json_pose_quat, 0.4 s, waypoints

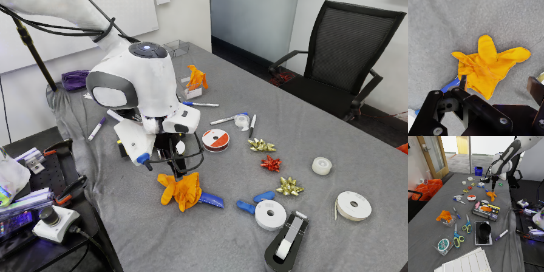R 425 -306 110, -3 0 -100, 6 100 0, 88. Camera 281 -727 624, 39 63 -68, 82 -57 -6
{"arm": {"position": [0.425, -0.306, 0.110], "rotation": [0.013, -0.031, -0.999, 0.001], "gripper": 0.088}}

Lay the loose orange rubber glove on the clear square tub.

{"arm": {"position": [0.431, -0.310, 0.101], "rotation": [0.001, -0.031, -1.000, 0.002]}}
